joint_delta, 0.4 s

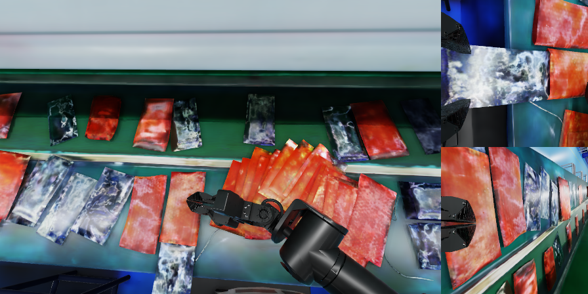R joints 3 -16 52 -98 9 16 27, 231 186 29, 18 85 -49, 98 -21 0, 0. L joints 88 22 -11 -125 12 -1 21, -47 213 18, 49 -2 -87, -4 -100 0, 68. Camera 153 53 645, 38 8 -92, 6 -100 -6

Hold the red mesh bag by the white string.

R501499501500502509500500 L492502505485506520501460
